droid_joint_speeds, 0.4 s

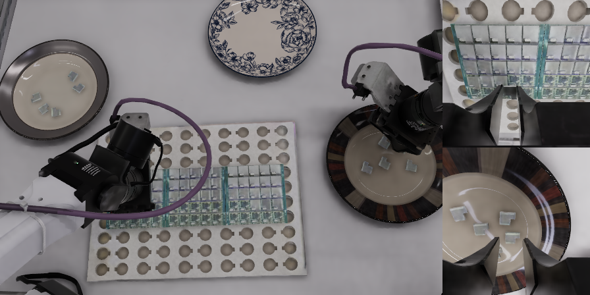R joints 8 102 62 -36 -16 -51, 332 -237 44, 18 29 -94, 87 -49 2, 30. L joints -28 73 38 -36 -12 -29, 206 218 55, 34 3 -94, 6 -100 -1, 16. Camera -2 5 854, 36 9 -93, 4 -100 -8

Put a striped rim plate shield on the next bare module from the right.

[-0.01, 0.03, -0.04, 0.08, 0.00, 0.00, 0.65, -0.01, 0.04, -0.09, 0.15, 0.01, -0.01, 0.86]
